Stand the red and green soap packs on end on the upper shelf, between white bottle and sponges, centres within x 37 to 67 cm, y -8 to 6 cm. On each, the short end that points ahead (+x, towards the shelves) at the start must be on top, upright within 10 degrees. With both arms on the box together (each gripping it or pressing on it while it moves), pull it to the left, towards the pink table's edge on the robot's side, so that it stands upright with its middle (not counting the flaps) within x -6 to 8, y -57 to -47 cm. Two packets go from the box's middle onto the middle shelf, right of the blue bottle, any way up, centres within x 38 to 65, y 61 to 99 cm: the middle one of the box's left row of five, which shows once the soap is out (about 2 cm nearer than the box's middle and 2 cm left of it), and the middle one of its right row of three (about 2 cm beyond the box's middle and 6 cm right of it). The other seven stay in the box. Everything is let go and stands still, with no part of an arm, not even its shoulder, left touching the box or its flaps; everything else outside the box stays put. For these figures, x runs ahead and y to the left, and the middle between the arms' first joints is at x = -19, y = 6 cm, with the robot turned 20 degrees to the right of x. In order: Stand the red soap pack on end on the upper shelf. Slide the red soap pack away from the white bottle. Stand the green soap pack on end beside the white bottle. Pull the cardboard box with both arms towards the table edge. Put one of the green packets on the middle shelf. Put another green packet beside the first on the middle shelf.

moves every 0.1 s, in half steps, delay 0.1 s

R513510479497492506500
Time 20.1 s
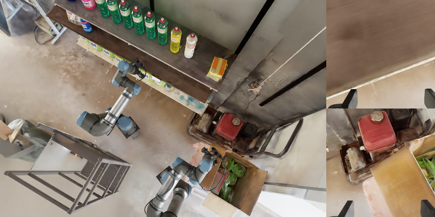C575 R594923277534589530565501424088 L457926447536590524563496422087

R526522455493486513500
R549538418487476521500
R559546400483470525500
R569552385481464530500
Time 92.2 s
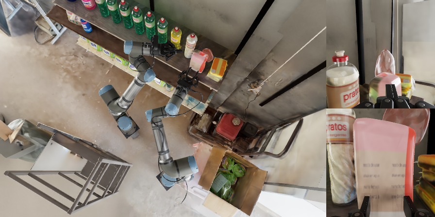C575 R553819405550500586586500450048 L528784416600506494494500400000

R506500509 L476498501
R508500514 L489498500
R513502519
R518502527
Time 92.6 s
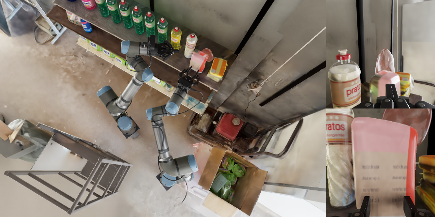C575 R554819407551500586586500449048 L525783416600506494494500400000

R518504527
R513502521
R513504521
R513502521
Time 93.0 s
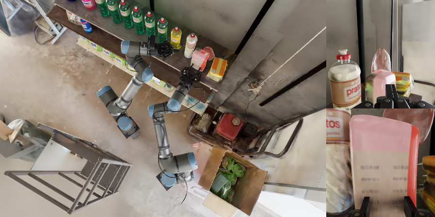C575 R556819411551500586586500449048 L525783416600506495495500400000

R515504521
R513504519
R513504519
R513502519
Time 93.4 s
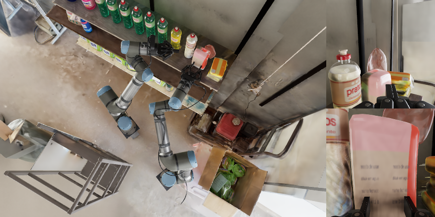C575 R559819415551500586586500449048 L525783416600506495495500400000

R506500506
R497500494
R493498487
R493496487
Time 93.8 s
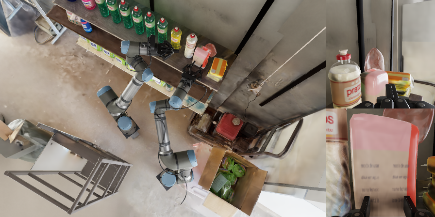C575 R559819415551500586586500449048 L525783416600506495495500400000

R494494486
R494496489
R494496489
R496498490
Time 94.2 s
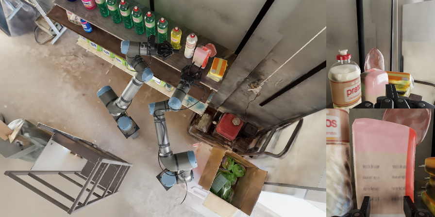C575 R558819413551500586586500449048 L525783416600506495495500400000

R497498491
R497496491
R497496491
R497498491
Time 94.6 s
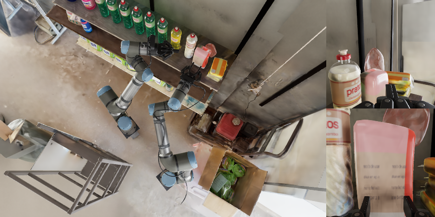C575 R557818412551500586586500449048 L525783416600506495495500400000

R499498493
R497498494
R497498494
R497498494
